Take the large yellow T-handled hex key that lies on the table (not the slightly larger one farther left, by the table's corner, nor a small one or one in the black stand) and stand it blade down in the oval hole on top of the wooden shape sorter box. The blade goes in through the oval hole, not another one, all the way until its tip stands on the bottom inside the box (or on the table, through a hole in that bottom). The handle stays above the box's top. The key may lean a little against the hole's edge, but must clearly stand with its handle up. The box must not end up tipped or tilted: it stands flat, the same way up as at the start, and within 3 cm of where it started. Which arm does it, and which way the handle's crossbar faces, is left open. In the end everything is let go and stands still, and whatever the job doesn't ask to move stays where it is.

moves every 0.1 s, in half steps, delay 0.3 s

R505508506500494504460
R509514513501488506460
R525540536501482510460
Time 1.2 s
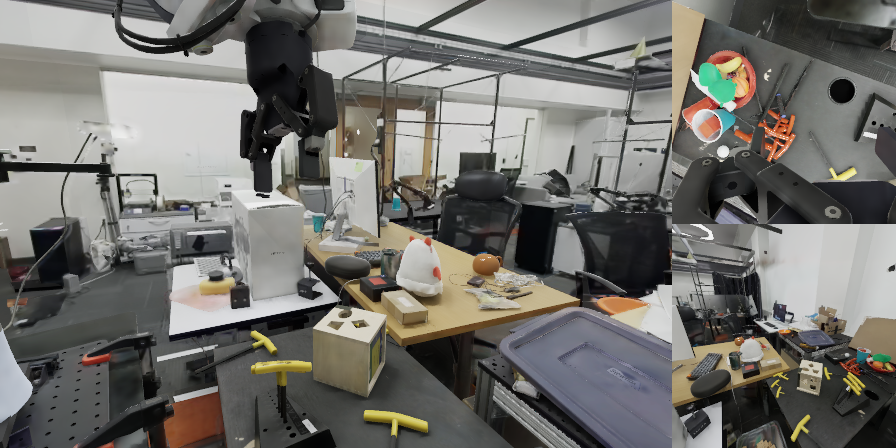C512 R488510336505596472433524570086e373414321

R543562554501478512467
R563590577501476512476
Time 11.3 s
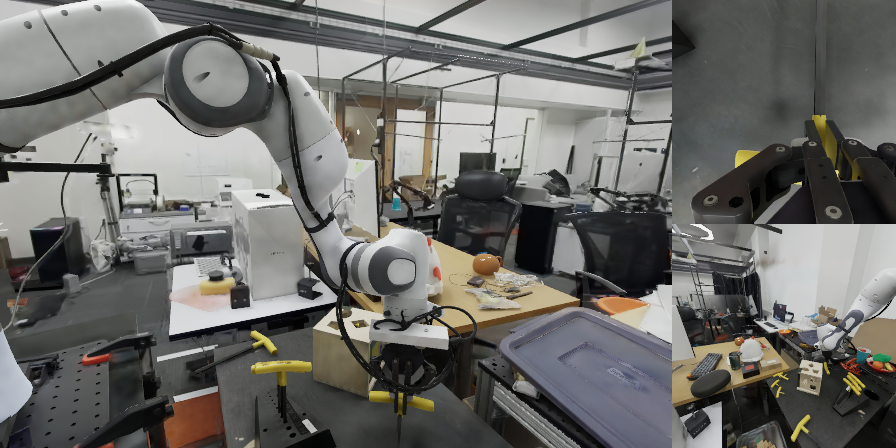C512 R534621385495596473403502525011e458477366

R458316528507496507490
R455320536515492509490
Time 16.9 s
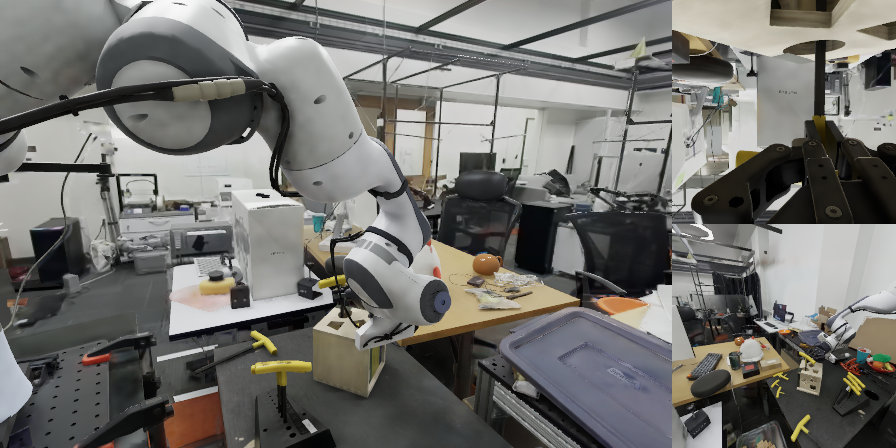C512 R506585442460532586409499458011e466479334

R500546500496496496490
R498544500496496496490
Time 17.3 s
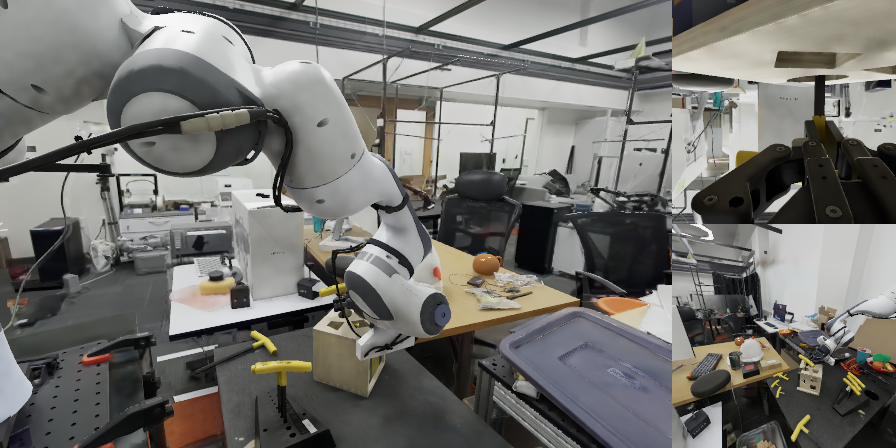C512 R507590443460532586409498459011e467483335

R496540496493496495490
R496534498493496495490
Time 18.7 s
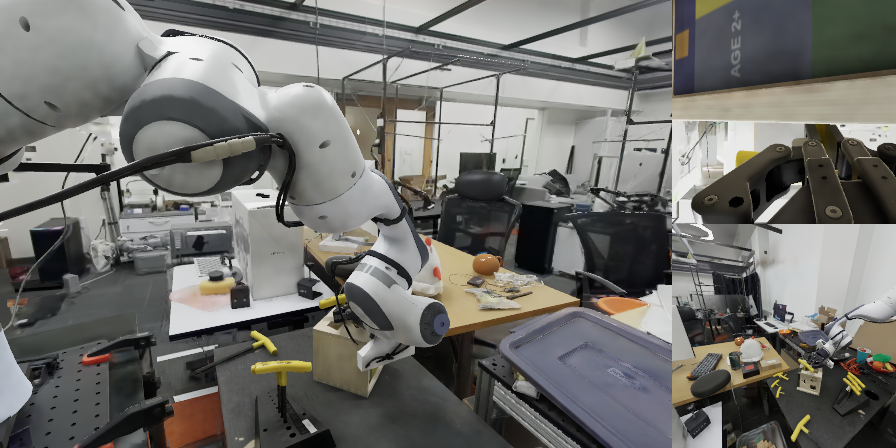C512 R506597443459535584410500457011e467488337

hold
hold
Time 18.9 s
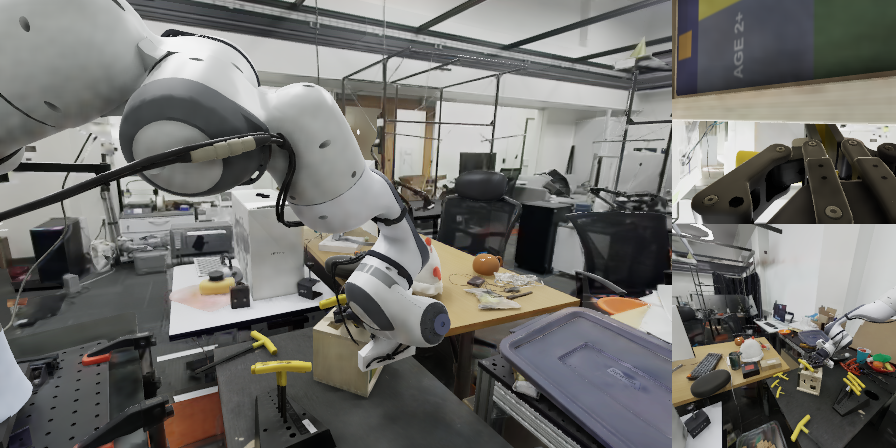C512 R506597442459535584410500457011e467488337

hold
hold
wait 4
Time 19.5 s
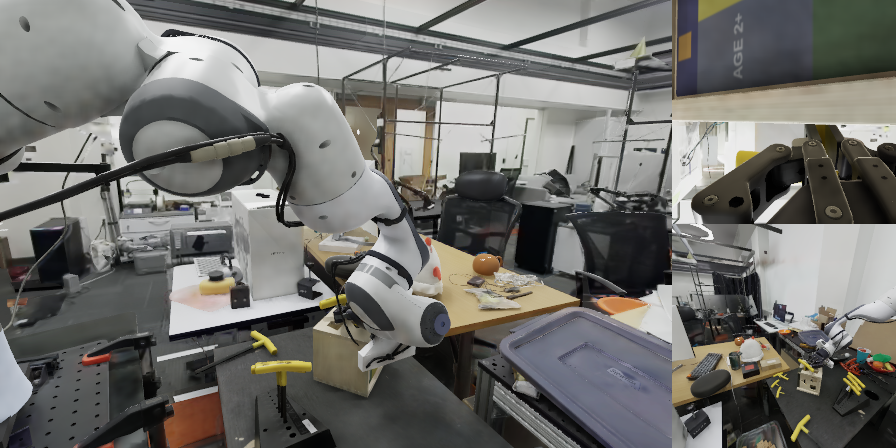C512 R506597442459535584410499457011e467488337

hold
hold
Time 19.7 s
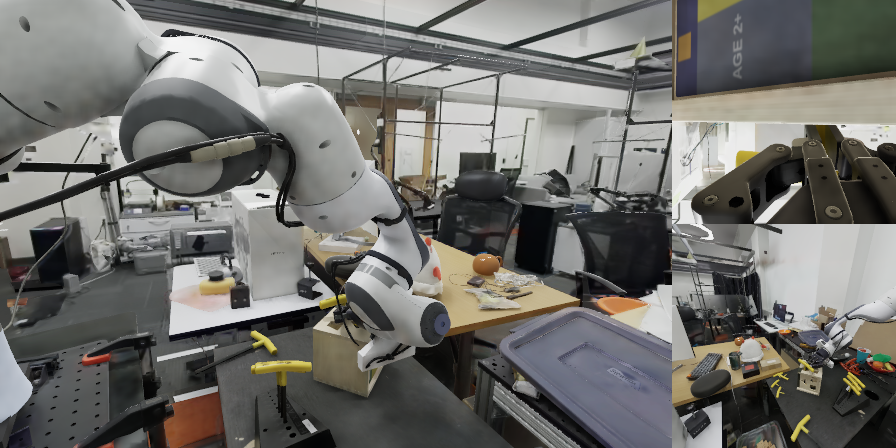C512 R506597442459535584410499457011e467488337

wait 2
R498496500502500500527
R498496500502500500527
R498496500502500500526
R498496500502500500517
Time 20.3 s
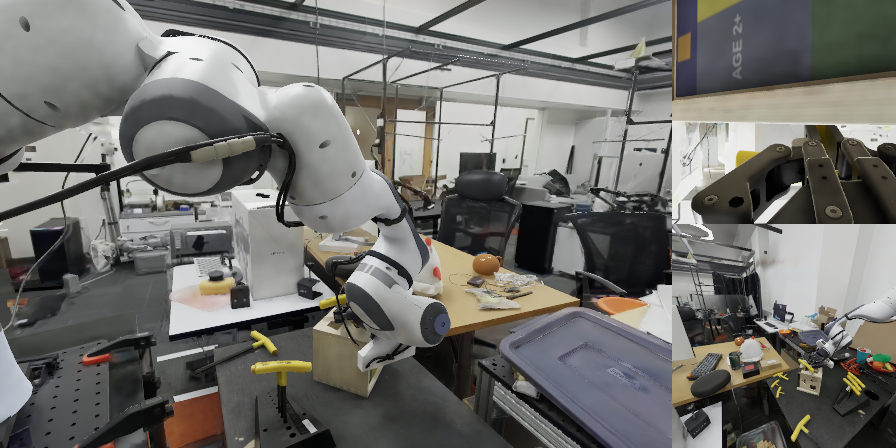C512 R506597442459535584410499457011e467488337

R498498498502500500508
hold
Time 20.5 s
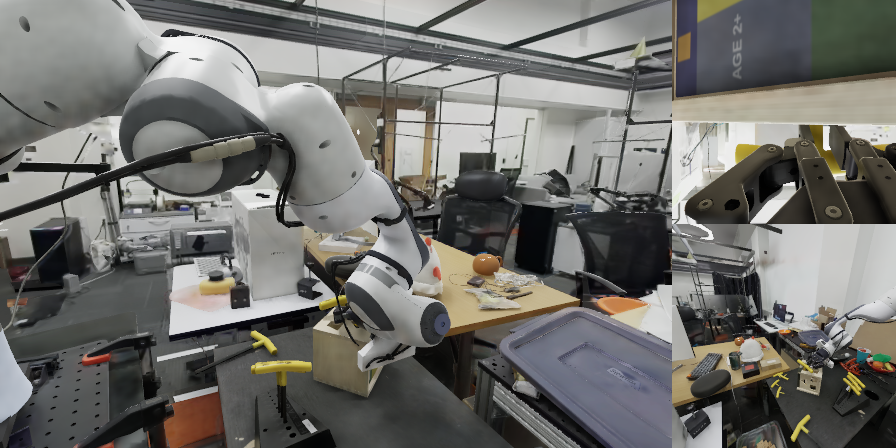C512 R506597442459535584410499457025e467488337

hold
hold
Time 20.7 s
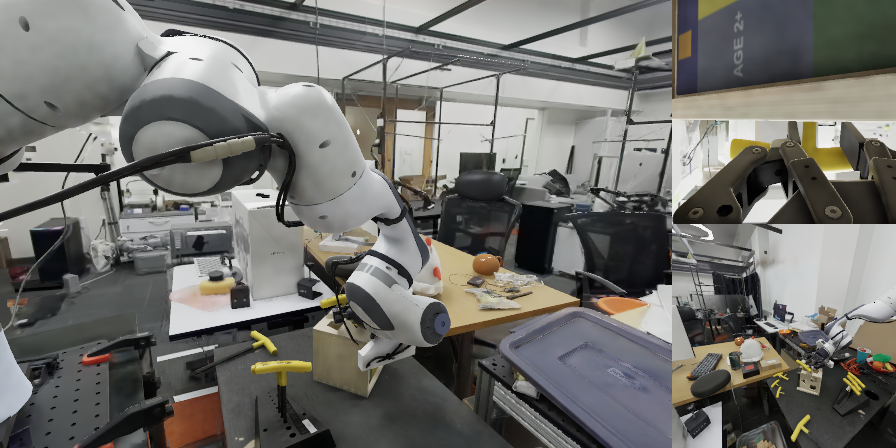C512 R507597443460535585410499457038e467488337

hold
hold
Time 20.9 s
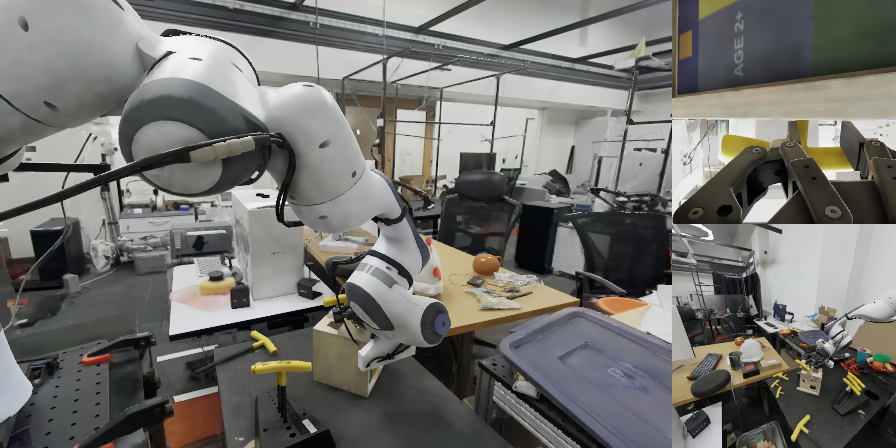C512 R507597442460535585410499457038e467488337

hold
hold
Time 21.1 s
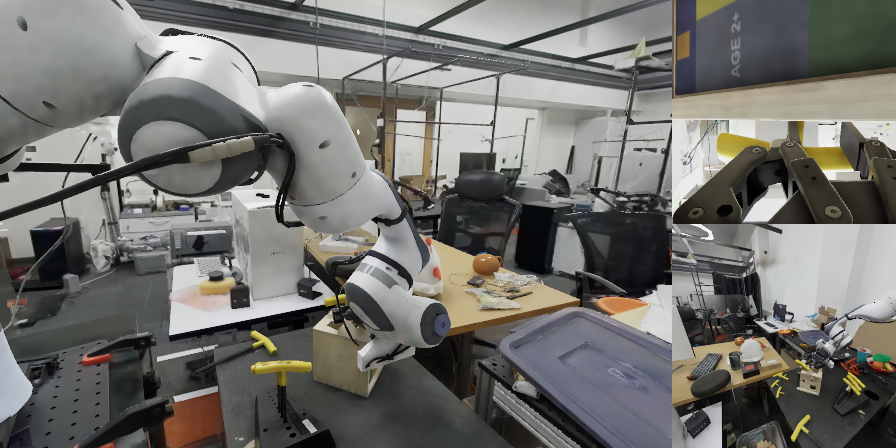C512 R506597442459534585410499457038e467488336

R510492483
R519482464498500500500
R532456437
R542430414
R540416412
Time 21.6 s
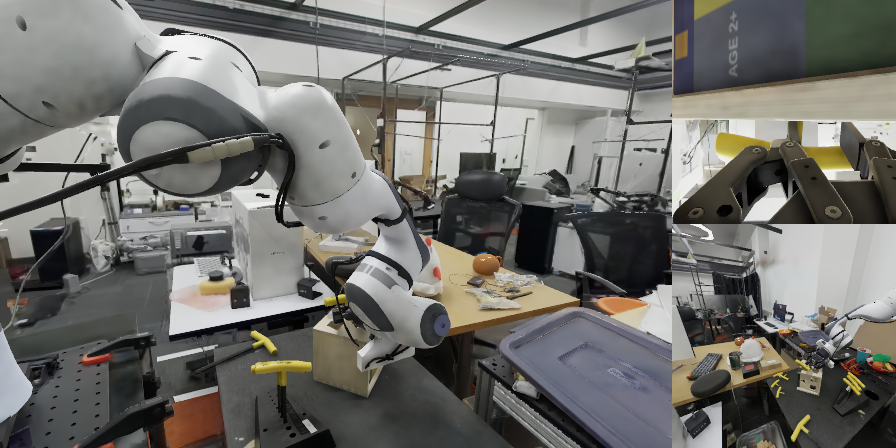C512 R506597442459534585410499457038e467487336

R531410419494498501500
R513438447492498501500
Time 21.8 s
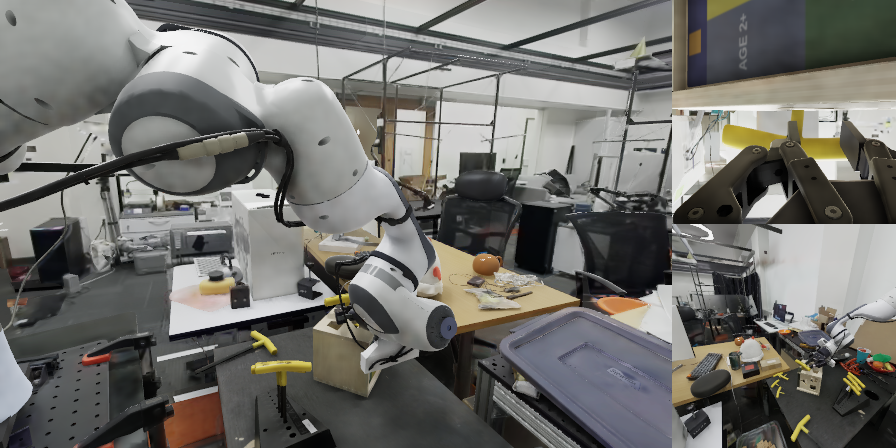C512 R509594438460533585409500458038e467486333

R497466472490498503500
R487490491490498503500
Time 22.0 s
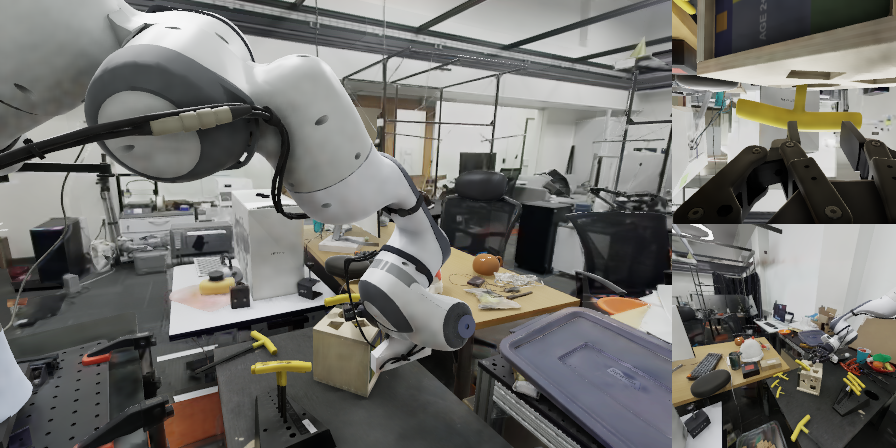C512 R513588431461532586409501458038e466483329

R486502499490498503500
R490506499492498503500
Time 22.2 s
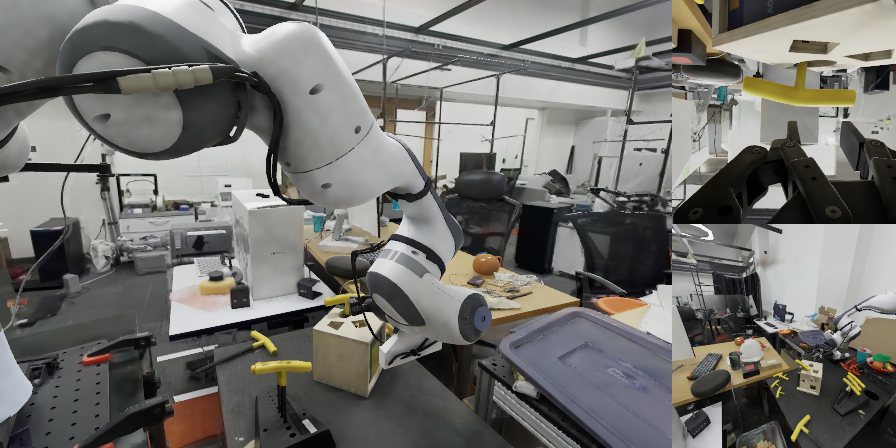C512 R516582427461532586409502458038e466479327

R496504498492498503500
R502502498492500501500
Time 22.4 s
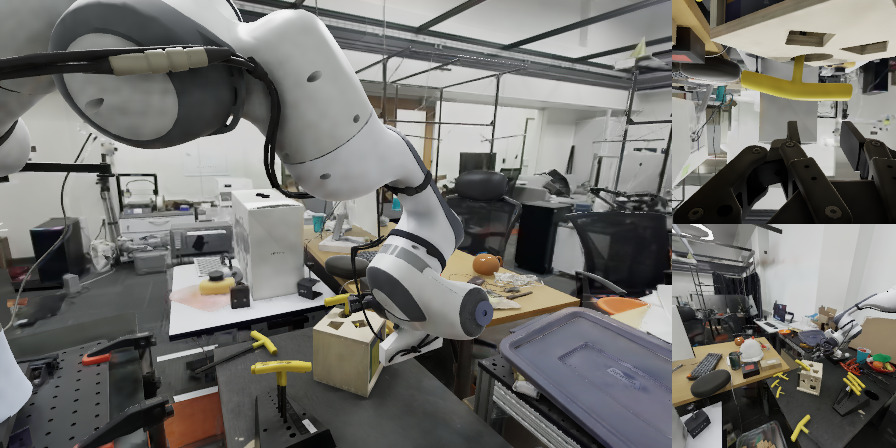C512 R515581427460532586409502458038e465477326

R502502498494500501500
hold
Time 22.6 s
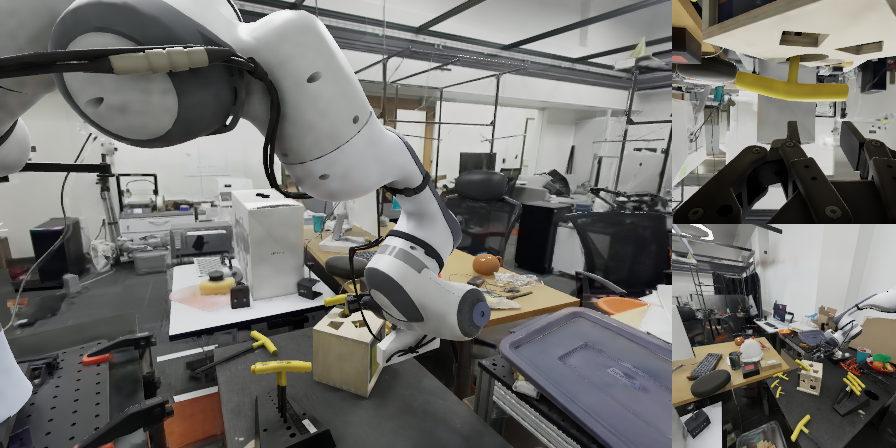C512 R514582427460532586410501457038e465477326

hold
hold
